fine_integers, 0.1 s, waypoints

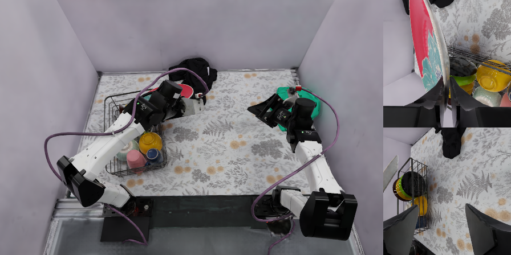R 322 -216 227, 79 51 -34, 6 -62 -79, 67. L 313 119 279, 66 -24 -72, -76 -20 -63, 6. Camera -181 17 960, 51 2 -86, 0 -100 -3
32175,-21570,22678,-20213,4307,-10344,6658,31270,11863,27873,-19941,17848,-10048,608

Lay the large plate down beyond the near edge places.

32697,-21104,23420,-19778,4744,-9197,6644,33372,8395,30342,-17314,17534,-12387,0
